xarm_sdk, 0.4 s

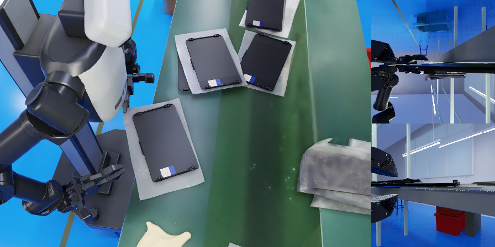R 69 -153 7, 78 62 -1, -1 -1 -100, 31. L 12 128 3, 17 -99 0, 0 0 100, 3. Camera 404 -660 1242, -7 52 -85, 99 14 0
right.set_servo_cartesian([69.0, -152.8, 6.8, -90.8, -0.2, -51.4])
right.set_gripper_position(284)
left.set_servo_cartesian([12.1, 128.2, 2.8, 90.2, -0.1, 9.6])
left.set_gripper_position(26)

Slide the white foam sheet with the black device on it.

right.set_servo_cartesian([84.5, -139.7, 3.6, -90.1, 0.2, -50.6])
right.set_gripper_position(279)
left.set_servo_cartesian([12.3, 128.2, 2.8, 90.2, -0.1, 9.6])
left.set_gripper_position(0)
